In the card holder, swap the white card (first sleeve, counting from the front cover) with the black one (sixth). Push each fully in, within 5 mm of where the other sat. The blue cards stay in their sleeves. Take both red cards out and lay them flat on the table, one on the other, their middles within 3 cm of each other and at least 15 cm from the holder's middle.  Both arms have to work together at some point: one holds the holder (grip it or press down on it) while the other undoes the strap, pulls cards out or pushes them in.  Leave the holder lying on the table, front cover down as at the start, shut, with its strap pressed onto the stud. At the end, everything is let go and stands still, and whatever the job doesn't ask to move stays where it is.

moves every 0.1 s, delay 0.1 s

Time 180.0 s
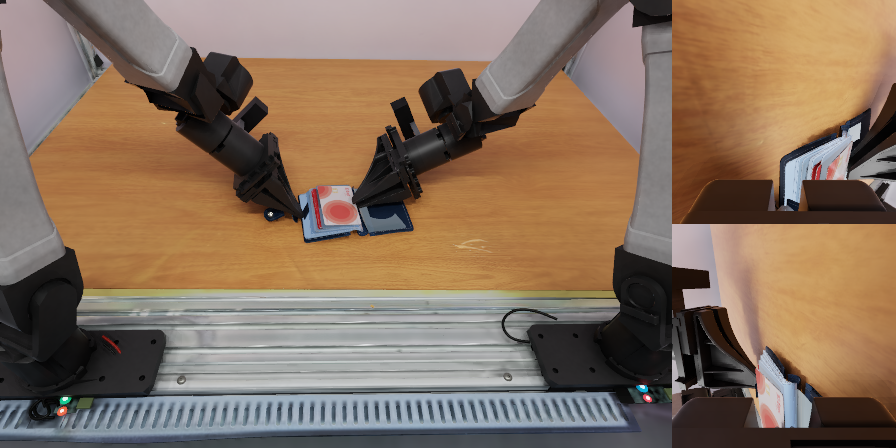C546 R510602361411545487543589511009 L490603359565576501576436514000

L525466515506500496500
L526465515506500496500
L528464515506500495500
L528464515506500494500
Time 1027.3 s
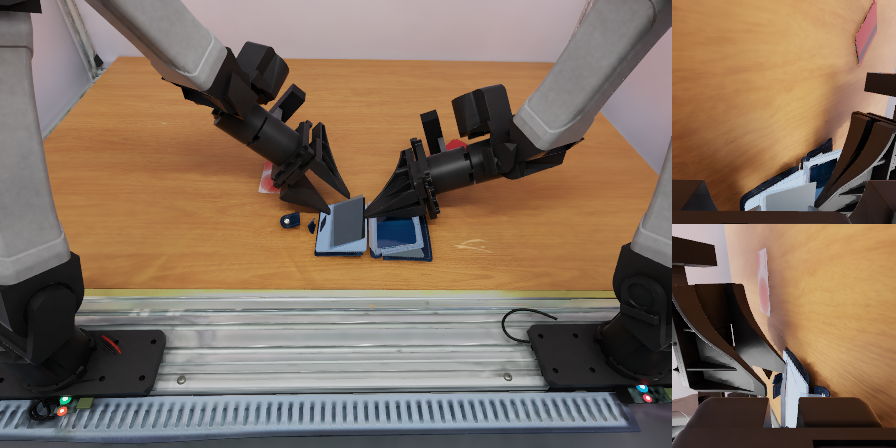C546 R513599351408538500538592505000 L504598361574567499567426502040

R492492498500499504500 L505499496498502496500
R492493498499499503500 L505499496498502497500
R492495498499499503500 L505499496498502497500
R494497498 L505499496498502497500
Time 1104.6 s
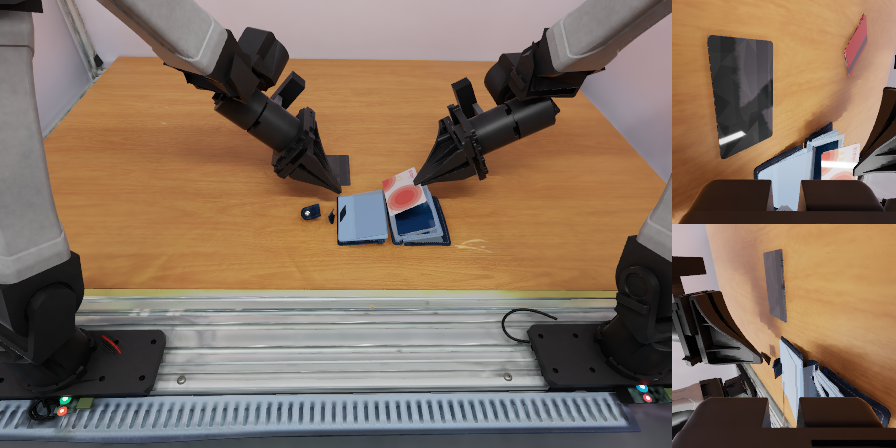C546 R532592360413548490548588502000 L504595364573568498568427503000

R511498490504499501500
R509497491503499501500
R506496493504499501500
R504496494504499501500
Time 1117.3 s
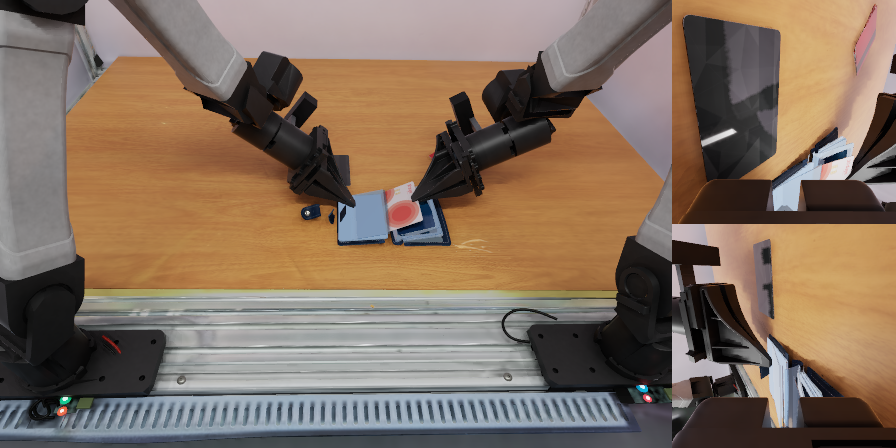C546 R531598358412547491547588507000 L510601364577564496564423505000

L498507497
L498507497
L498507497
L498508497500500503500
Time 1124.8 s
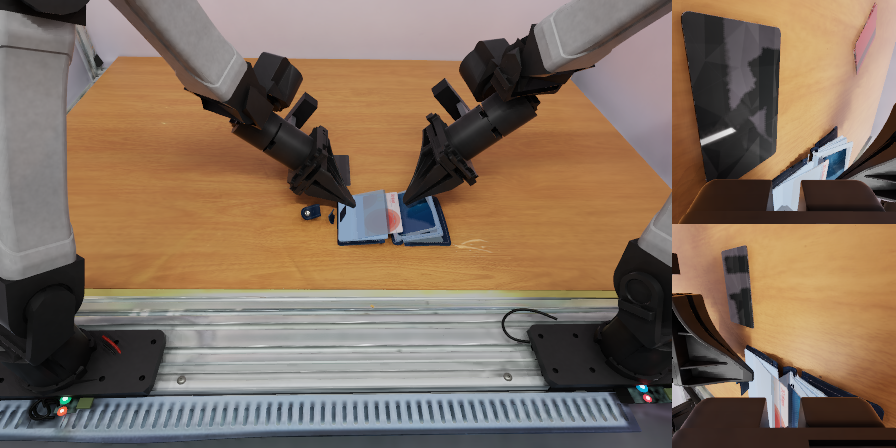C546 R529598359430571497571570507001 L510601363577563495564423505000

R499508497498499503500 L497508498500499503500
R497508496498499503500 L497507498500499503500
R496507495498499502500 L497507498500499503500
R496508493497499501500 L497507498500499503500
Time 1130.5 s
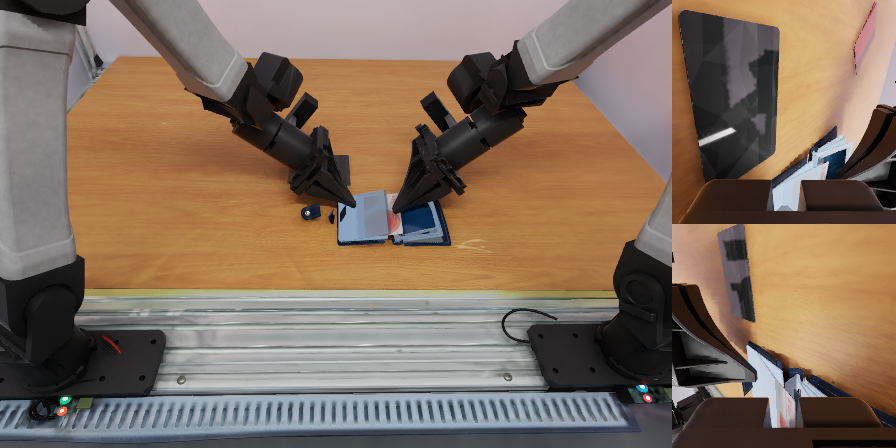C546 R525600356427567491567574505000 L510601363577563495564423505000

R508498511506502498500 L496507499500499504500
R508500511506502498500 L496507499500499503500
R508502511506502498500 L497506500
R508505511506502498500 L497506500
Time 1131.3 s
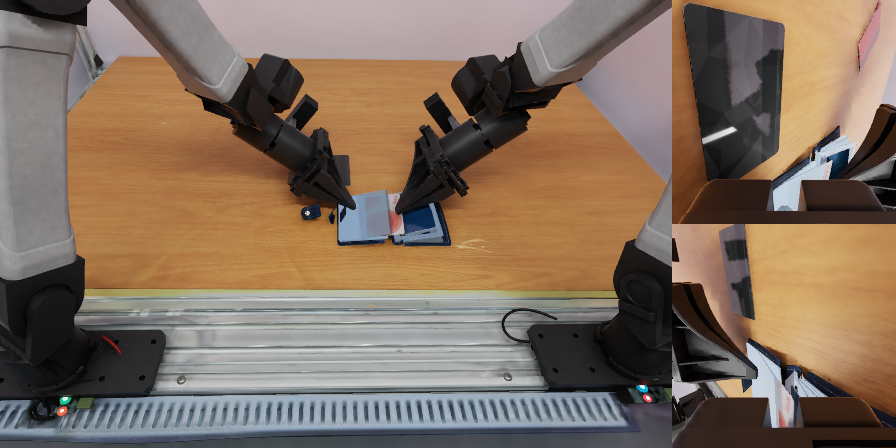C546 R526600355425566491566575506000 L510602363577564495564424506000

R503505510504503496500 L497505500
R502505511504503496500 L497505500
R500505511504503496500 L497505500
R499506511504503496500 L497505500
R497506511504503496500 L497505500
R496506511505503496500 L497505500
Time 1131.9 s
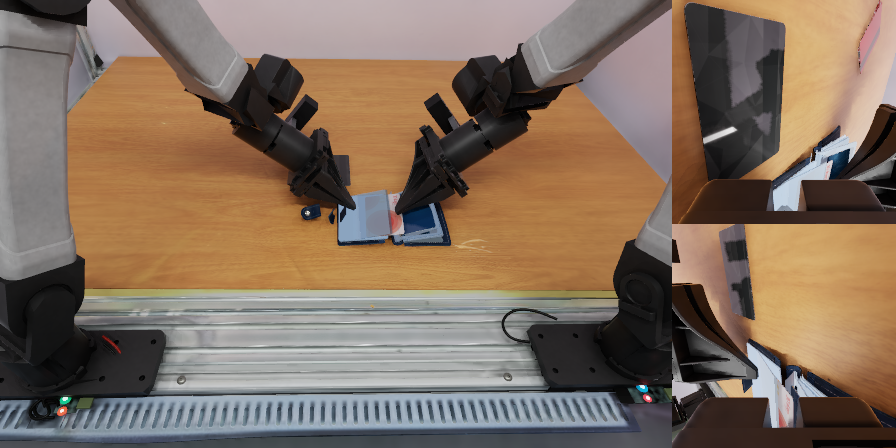C546 R526601356425566491566575505000 L510602363577564495564424506000

R496506511505503496500 L497505500
R496506511504503496500 L498505500
R497505511504503496500 L498505500
R499505511504503496500 L498505500
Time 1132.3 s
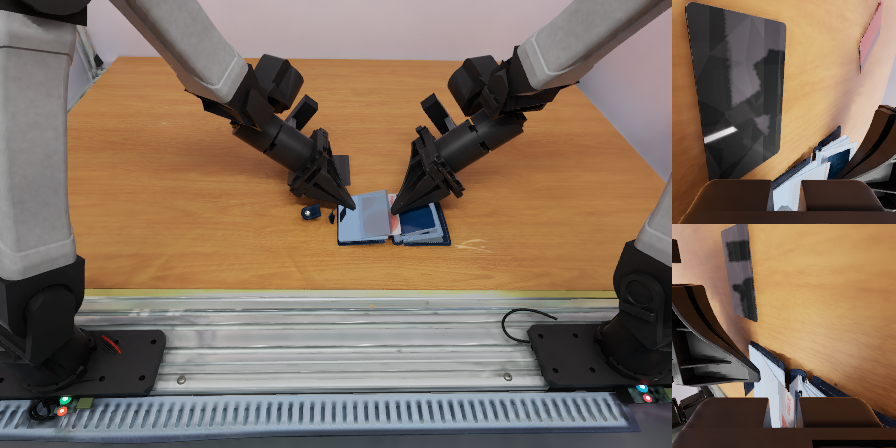C546 R524601355425566492566575505000 L510602363577564495564424506000

R499505511504502496500 L498505500
R500505511504502496500 L498505500
R500505511504502496500 L498505500
R500505511505502496500 L498504500
R500505512505502496500 L498505500
R500505511504502496500 L498505500
R500505511505502496500 L498504500
R500505512505502496500 L498504500
R500505511505502496500 L498504500
R500505511505502496500 L498505500
R500505511505502496500 L498504500
R500505511505502496500 L498504500
R500505511505502496500 L498505500
R500501506502501498500 L498505500
R500498501500501499500 L498504500
R500495502 L498504500
R499493503 L498504500
R499490503 L498504500
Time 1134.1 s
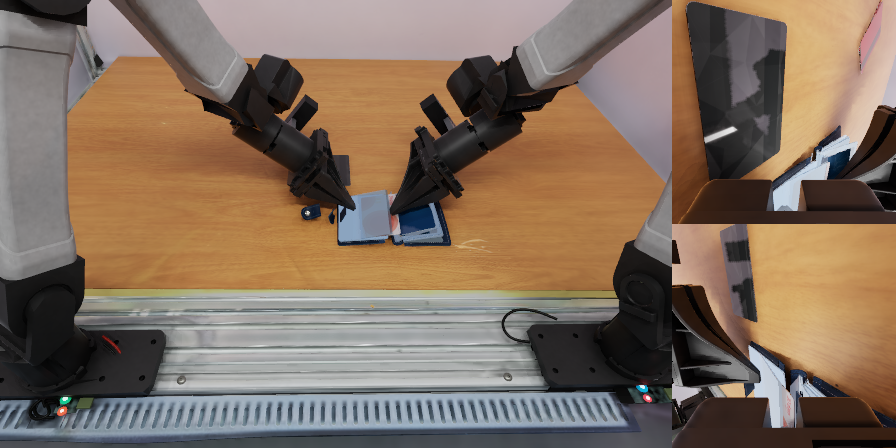C546 R524601355425566492566575504000 L510602363576564495564424506000

R499488504 L498504500
R500489507503501494500 L498505500
R501490510505501489500 L498504501
R501491515508501485500 L498504500
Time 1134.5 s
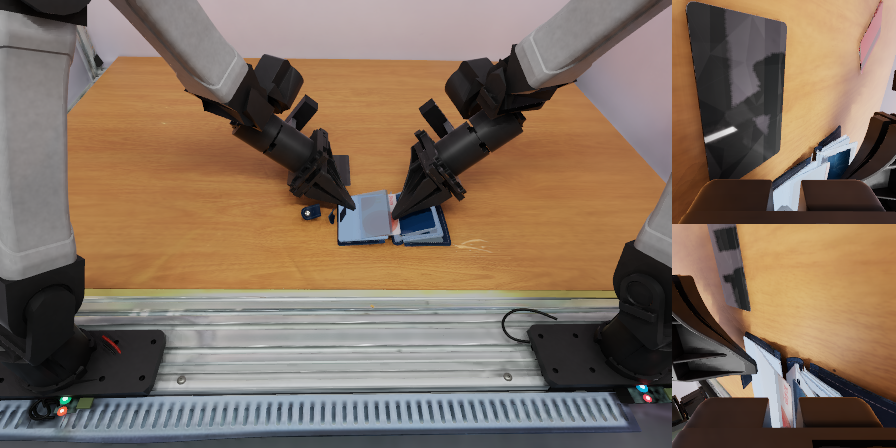C546 R524600352428568487569573501000 L510602363576564495564424506000

R502491519511501483500 L498504500
R503491521512502482500 L498504501
R504491522512502482500 L498504501
R505492523512503481500 L498504500
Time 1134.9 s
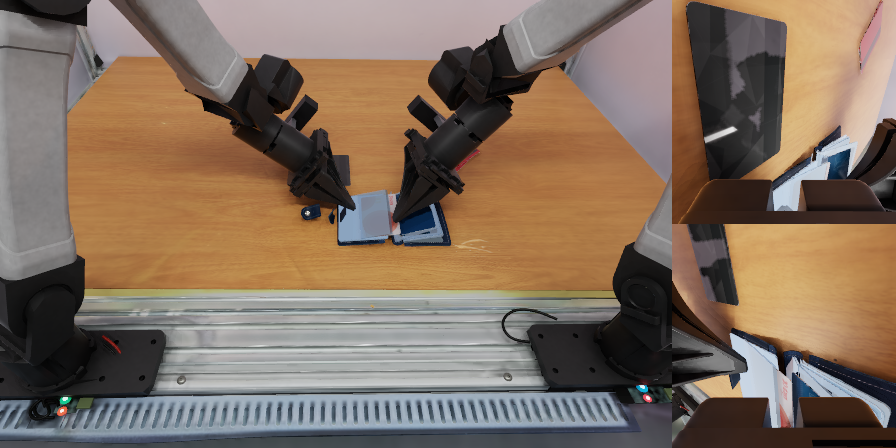C546 R525600351441579485580560504000 L510602363576564495564424506000

R505492524512504481500 L498504500
R506492525512504480500 L498504500
R507492526512504480500 L498504501
R505495527512505486500 L498504501
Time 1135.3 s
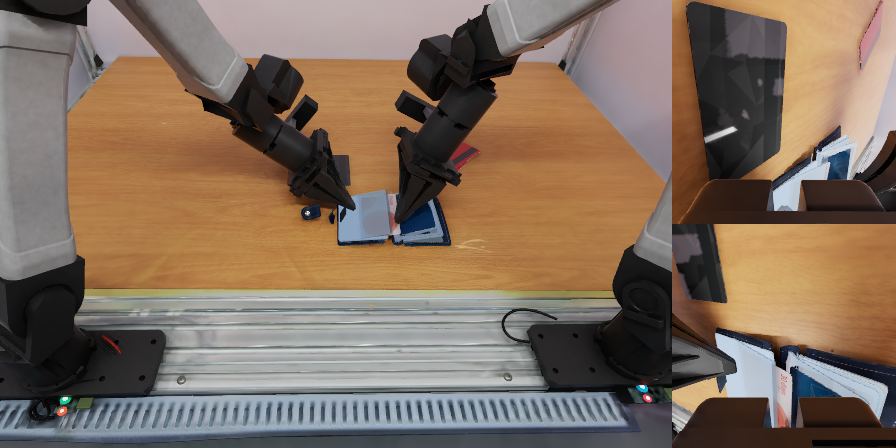C546 R526600351459590486590542508000 L510602363576564495564424506000

R498495529511505495500 L498504501
R498495527510505498500 L498504501
R499495526509505499500 L498504501
R499495527509505499500 L498504501
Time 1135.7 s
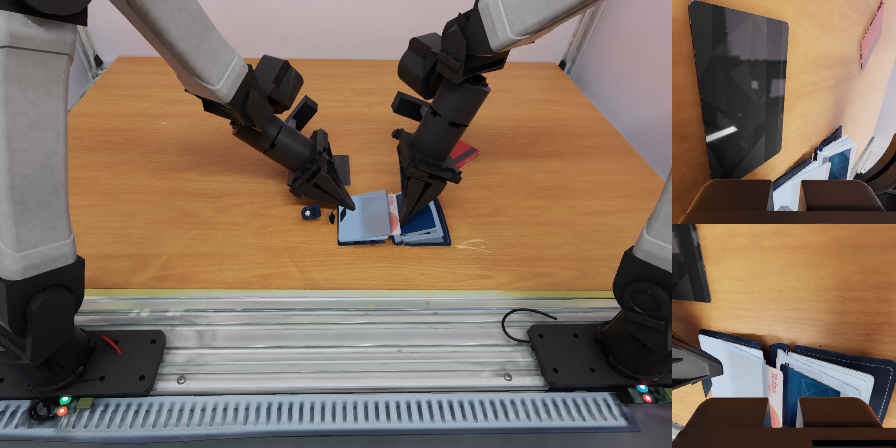C546 R527600350467593487593535509000 L509602363576564495565424506000

R499495526509505499500 L498504501
R498495526509505499500 L498504501
R498495526509505499500 L498504501
R498495526509505499500 L498504501
R499495526509505499500 L498504501
R499495526509505499500 L498504501
R499495526509504499500 L498504501
R498495526509504499500 L498504501
R498494526509504499500 L498504501
R498495526509504499500 L498504501
R499495527510505499500 L498504501
R499495526509505499500 L498504501
R500500500500500500500 L498504501
L498504501
R500500502 L498504501
R499500503 L498504501
R499496503 L498504501
R499492503 L498504501
R499488503 L498504501
R499484504 L498504501
R498485506 L498504501
R496486510504501502500 L498503501
R494487515507502503500 L498504501
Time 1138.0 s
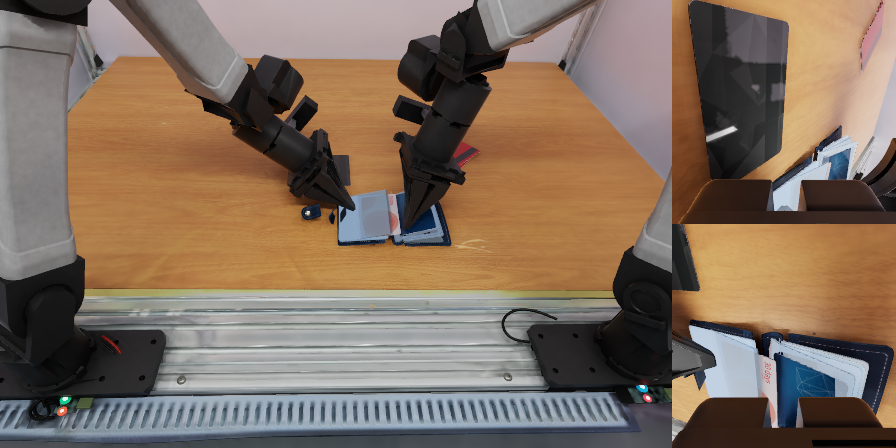C546 R529600348469594483594533508000 L509602363576564495565424506000

R494487520508502503500 L498503501
R494487523509503504500 L498504501
R493487526511503504500 L498504501
R493487528512503503500 L498504501
R494487530512504503500 L498504501
R494487531512504503500 L498504501
R494487534513504503500 L498504501
R493488536515504503500 L498504501
R493488537515504503500 L498504501
R493487536515504503500 L498503501
R493487536515504503500 L498503501
R493487536514504503500 L498504501
R493487536514504503500 L498504501
R493487536514504503500 L498504501
R494487532513504503500 L498504501
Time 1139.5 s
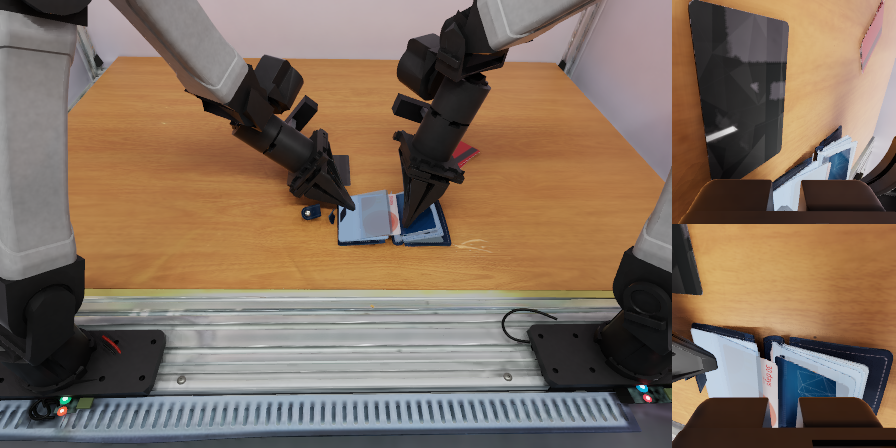C546 R528600349469594486594532509000 L509602363576564495565424506000

R495487527511504503500 L498504501
R495487526510504503500 L498504501
R496487521508504503500 L498504501
R496487518506503503500 L498504501
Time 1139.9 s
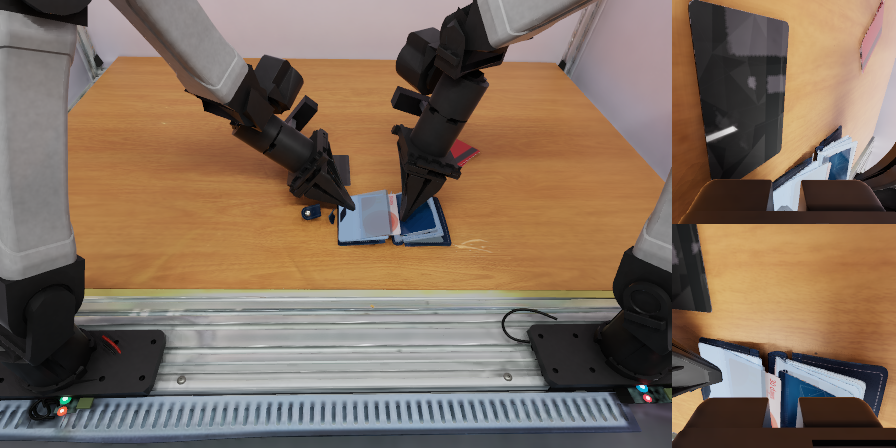C546 R528600353469595490594531510000 L509602363576564495565424506000

R496487517506503503500 L498503501
R495488513505503504500 L498504501
R493489503501501504500 L498504501
R492490497499500505500 L498504501
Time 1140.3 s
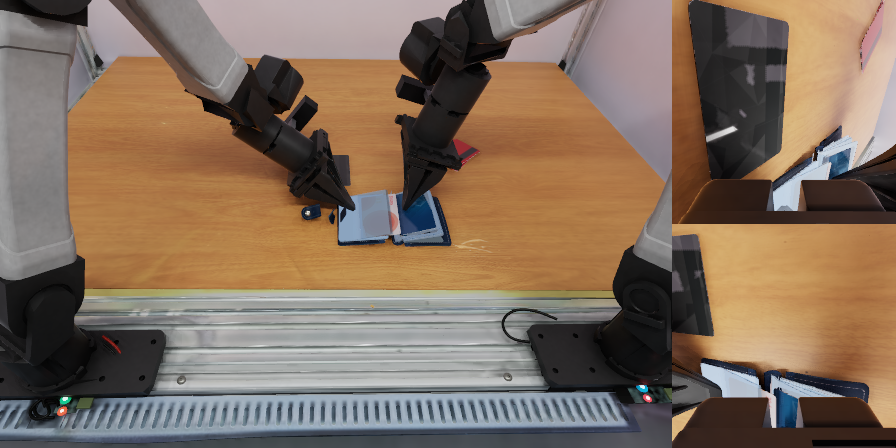C546 R529599358471596498595529509000 L509602363576564495565424506000

R492492496498499504500 L498504501
R494495494498499504500 L498504501
R495497494498499503500 L498504501
R497498495498499502500 L498504501
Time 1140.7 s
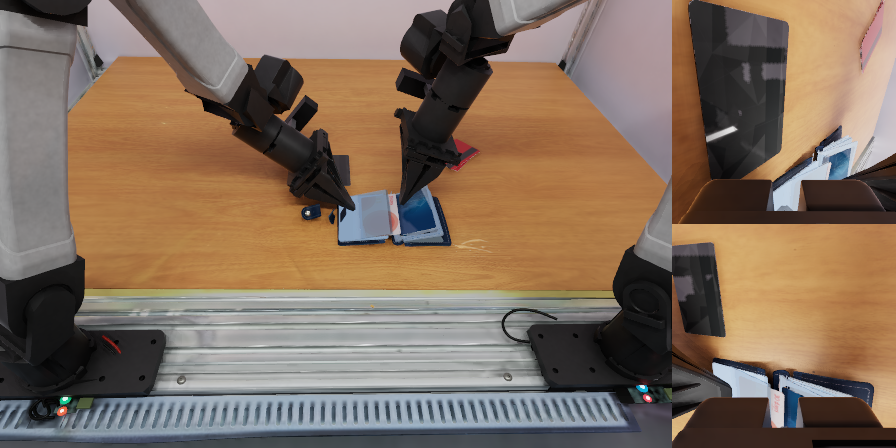C546 R528597359468595499594532509000 L509602363576564495565424506000

R499500496 L498504501
R500501497 L498504501
R501501498 L498504501
R501502498 L498504501
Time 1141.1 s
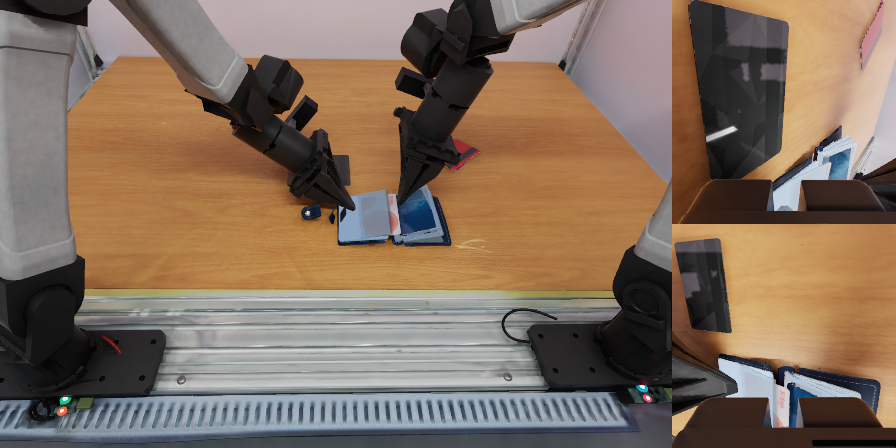C546 R527597358466594498594534509000 L509602363576564495565424506000

R501502499 L498504501
R501502499 L498504501
R501502499 L498504501
R501502499 L498503501
R501502499 L498504501
R501502499 L498504501
R501502499 L498504501
R501501499 L498504501
R502504498 L498504501
R502507497499500499500 L498504501
R503510496 L498504501
R503513496498500498500 L498504501
R503511496 L498504501
R502510498 L498504501
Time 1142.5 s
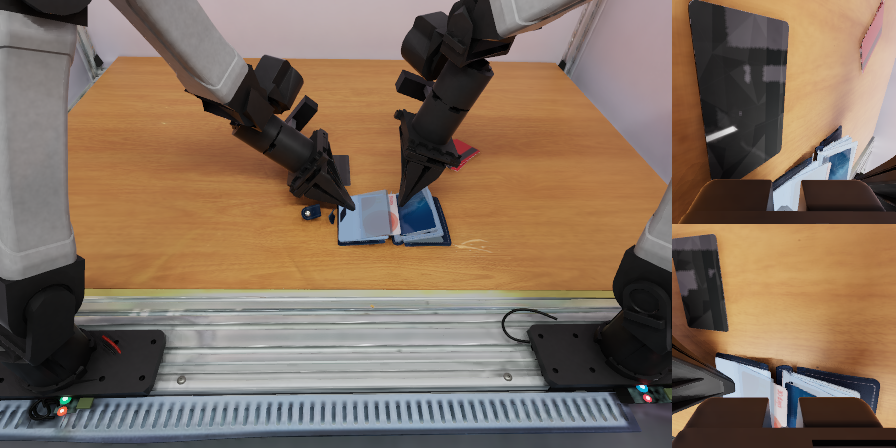C546 R527597357467594497594533508000 L509602363576564495565424506000

R502512497 L498504501
R503513497 L498504501
R503515496 L498504501
R503516496 L498503501
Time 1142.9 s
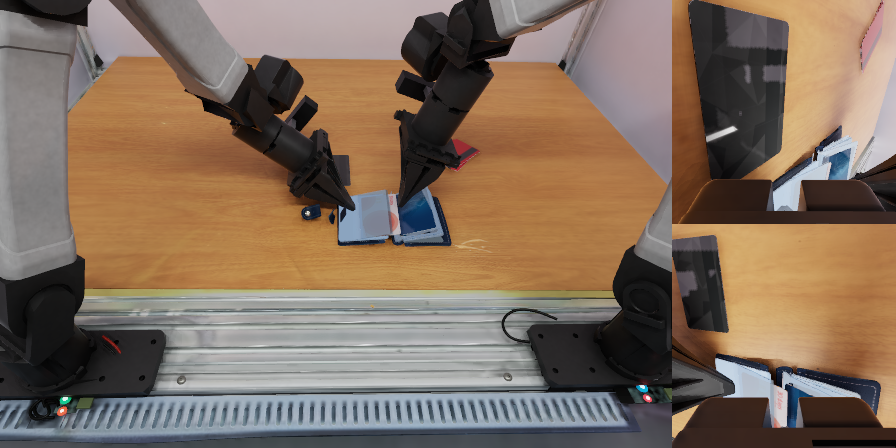C546 R527598357466594498594534509000 L509602363576564495565424506000

R503515496498500498500 L498504501
R503514496497500498500 L498504501
R503513496497500498500 L498504501
R503512496497500498500 L498503501
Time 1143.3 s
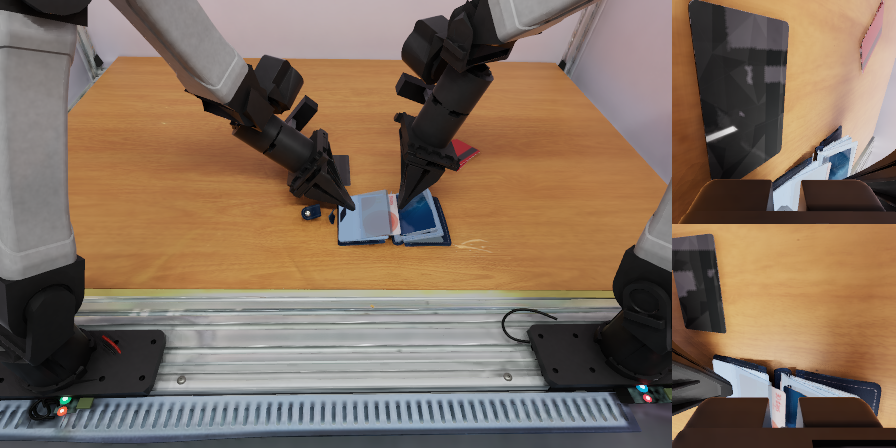C546 R527599357466594498594534509000 L509602363576564495565424506000

R503512497497500498500 L498504501
R503511497497500498500 L498504501
R503510497 L498503501
R502506498 L498504501
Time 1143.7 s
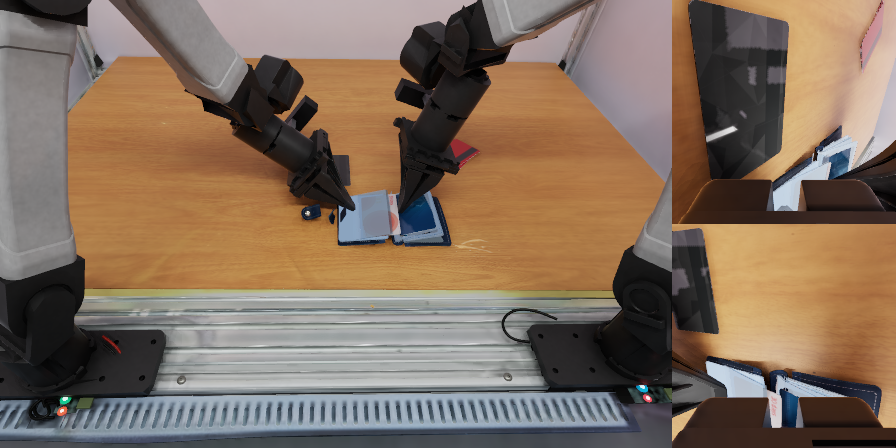C546 R528600357467594497594533508000 L509602363576564495565424506000

R502505498 L498504501
R502505498 L498504501
R502505498 L498504501
R502505498 L498504501
R502505498 L498504501
R502505498 L498504501
R502505498 L498504501
R502505498 L498504501
R502505498 L498504501
R501505498 L498504501
R499505499 L498504501
R497505499 L498504501
R496505499 L498504501
R494505500 L498504501
R493505500 L498504501
R492505500 L498504501
R490505501 L498504501
R489505501 L498504501
R489505501 L498504501
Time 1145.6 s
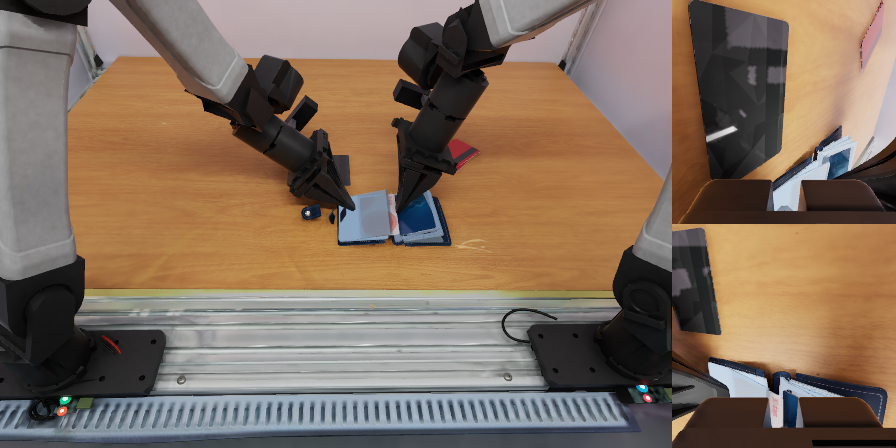C546 R526600357466594496594534508000 L509602363576564495565424506000

R492505501 L498504501
R493505501 L498504501
R494505501 L498504501
R495504501 L498504501
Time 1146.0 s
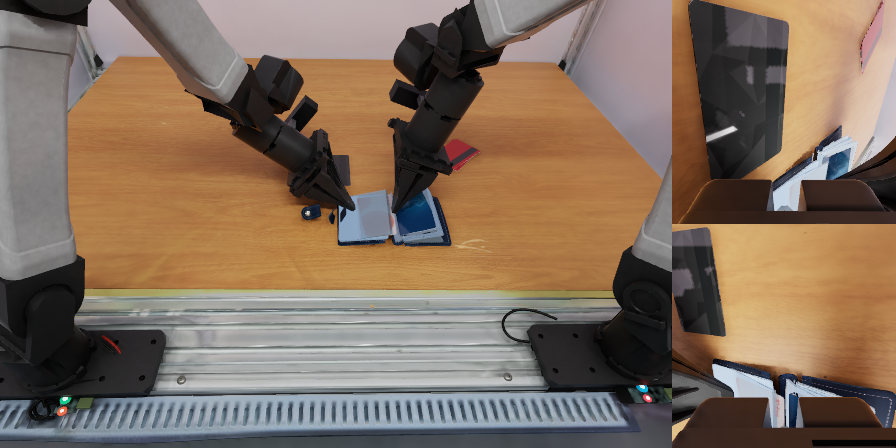C546 R525601357466594496594534508000 L509602363576564495565424506000

R495504500 L498503501
R495504500 L498504501
R495504500 L498504501
R496504500 L498504501
R496504501 L498504501
R496504501 L498504501
R496504501 L498503501
R496504501 L498504501
R496504501 L498504501
R496504501 L498504501
R496504501 L498504501
R496504500 L498503501
R495504501 L498504501
R493504502 L498504501
R492504502 L498503501
R490504503 L498503501
R491504503 L498504501
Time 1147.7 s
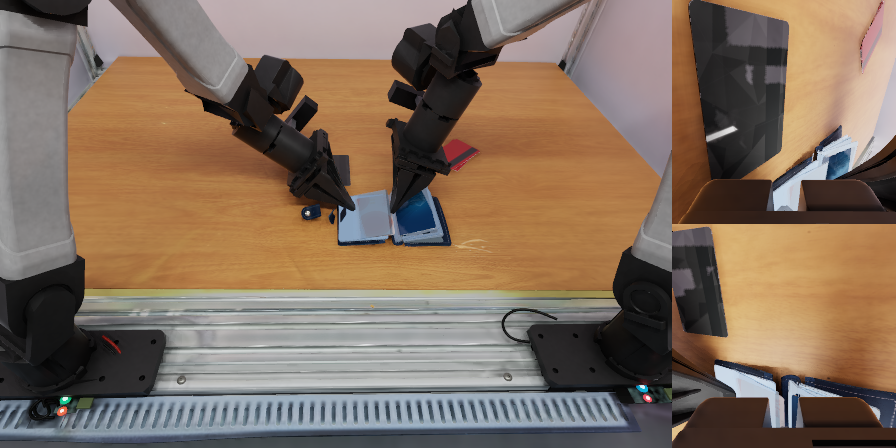C546 R525601357466594495594534507000 L509602363576564495565424506000

R491504503 L498504501
R491504503 L498503501
R491503503 L498503501
R491504503 L498504501
R491503503 L498503501
R491504502 L498504501
R491504503 L498503501
R491504503 L498503501
R491503502 L498504501
R491504502 L498504501
R491504503 L498503501
R491504502 L498503501
R491504502 L498504501
R491503502 L498503501
R495502501 L498504501
R499501499500500499500 L498503501
R499496499 L498503501
R499492499 L498503501
R499488500 L498503501
R498484500 L498504501
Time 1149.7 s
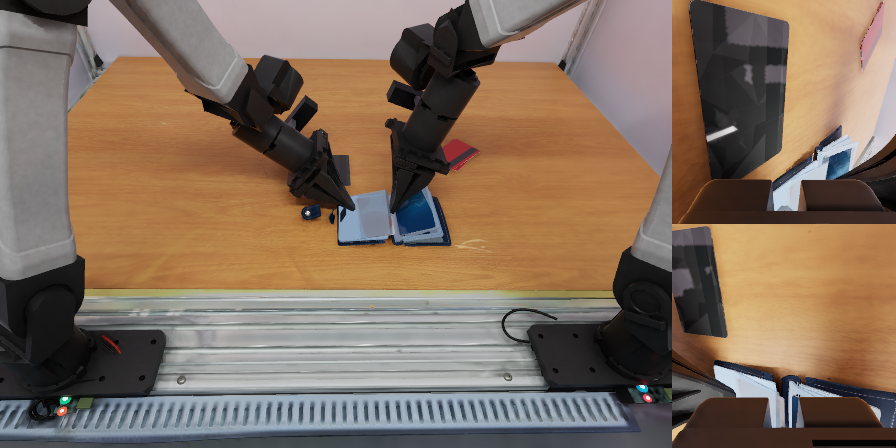C546 R524601357467594495594534507000 L509602363576564495565424506000

R497480501 L499501500500500501500
R496476504 L500499499499500500500
R500468509505500506515 L500495500
R506461511507501511515 L499492500
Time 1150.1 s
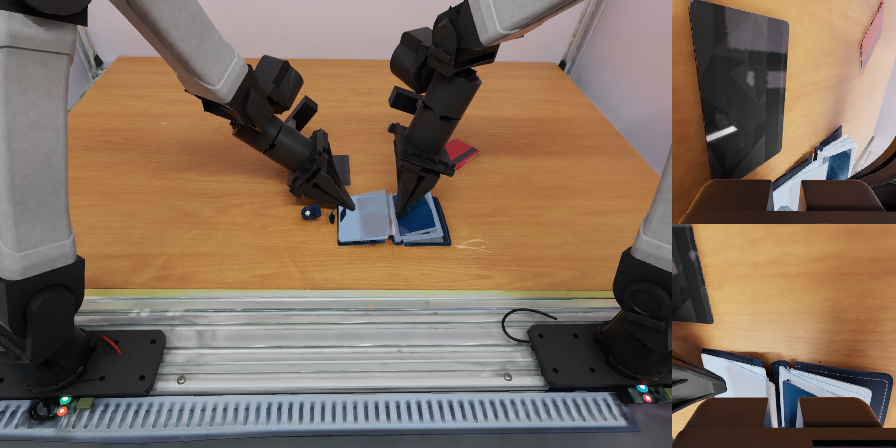C546 R526600354470595489595530506001 L509602363576564495565424506000

R512455511508500515529 L499488501
R518455507507499516513 L498485501
R520466500505498518530 L494485503503500498500
R520474498504497520520 L491484505505500496500
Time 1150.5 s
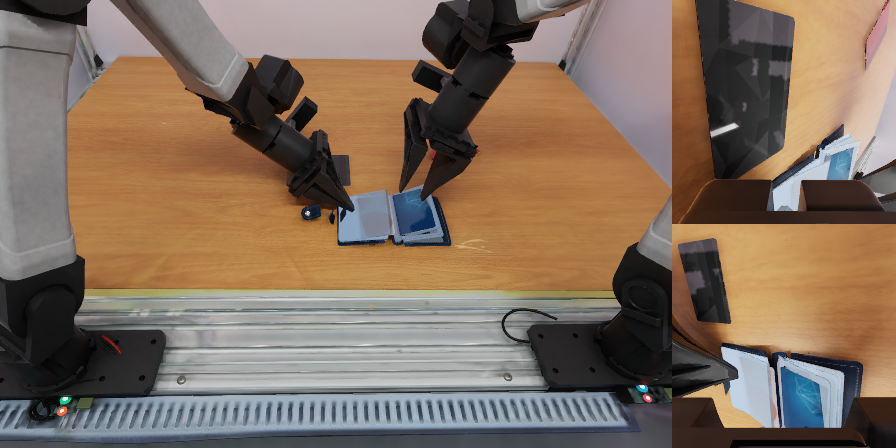C546 R532592357460591494591540504037 L509602362575565493566425508000

R521478498504496522533 L488483507507500494500
R519478501505496524520 L487483507508500494500
R510479502507495519511 L490484509507500495500
R501484502508495514500 L494485510507500495500
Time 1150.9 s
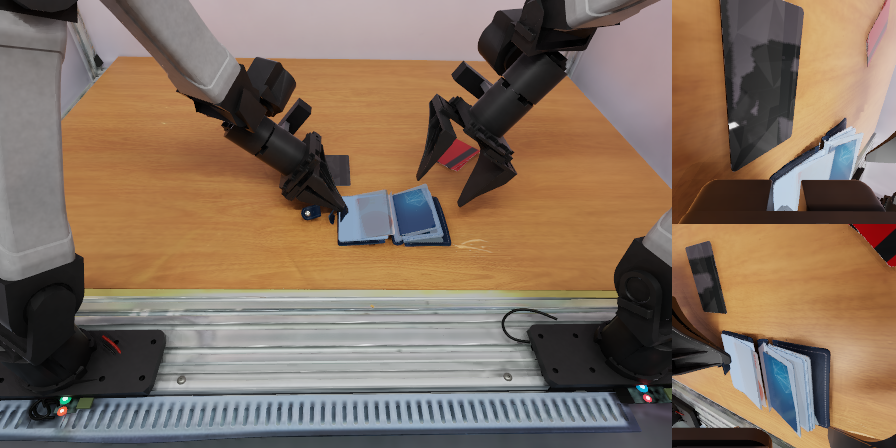C546 R541590356444583493583556500075 L506602360576564493565424507000

R496490502508495510500 L497488511507499496500
R496495502507497508500 L497490511506499496500
R498497502505498507500 L497492511505499497500
R500495502504499505500 L497492511505499497500
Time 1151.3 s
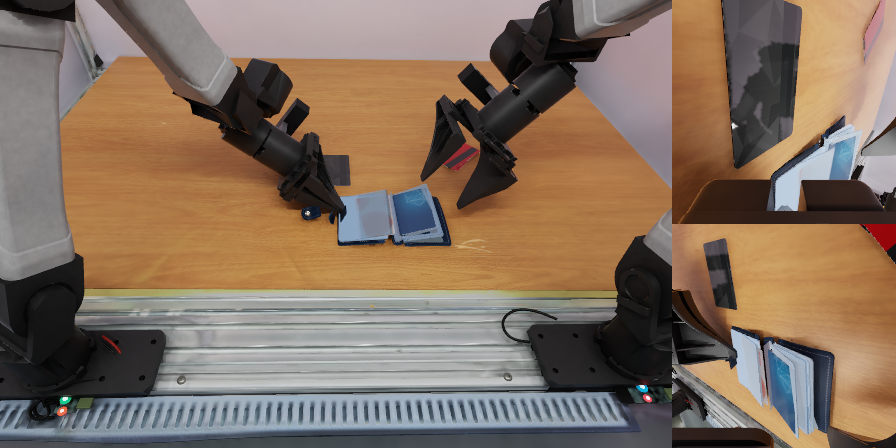C546 R540591356438578493578563505075 L506602360577563494564423506000

R500493503504499504500 L497492511505499497500
R499493504504499503500 L497492511505499497500
R499492504503499503500 L497494511504499498500
R499492504503500503500 L497496510504498498500
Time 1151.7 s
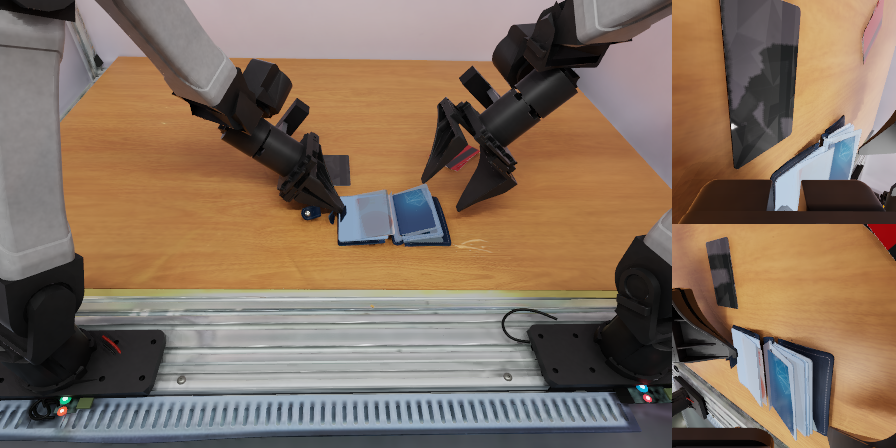C546 R540592355436577494576564506075 L506602360577563494563423505000

R499492504503500502500 L497498509503498499500
R499493503503500502500 L496499509
R499494503503500501500 L496501508501498500500
R499494503 L496503507
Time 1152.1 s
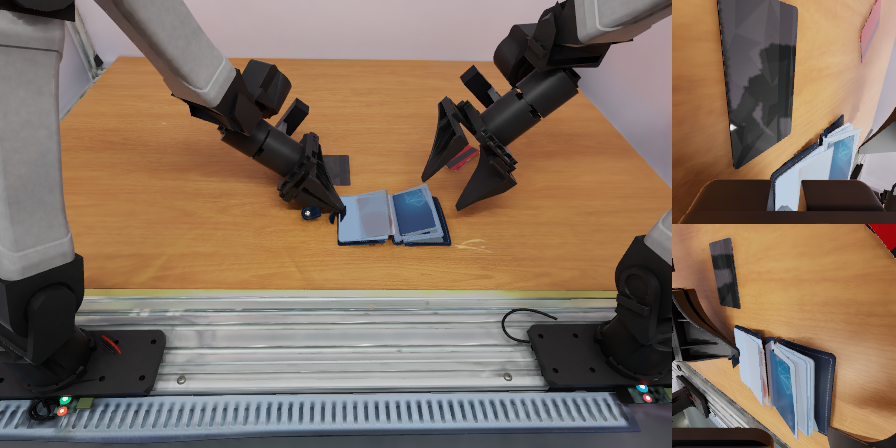C546 R540592356435576494576565506075 L506602360578562494563422504000

R500495503 L496505507500498501500
R500495503 L495507507
R500497502 L495507507500498502500
R500498502 L495507507500498503500
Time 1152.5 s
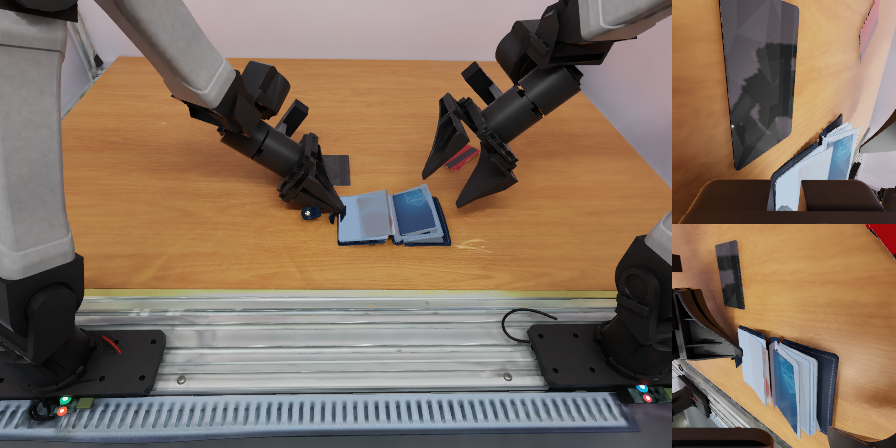C546 R540591356435576495575566507075 L506602360579561493561421504000

L496507507501497503500
L496506507501497503500
L495507507501497503500
L495507507501497503500
L495507507501497503500
L495507507501497503500
L495507507501497504500
L495507507501497504500
L496507507501497503500
L496507507501497503500
L495507507501497504500
R496504501500500501500 L495507507501497504500
R493509501500500502500 L495507507501497503500
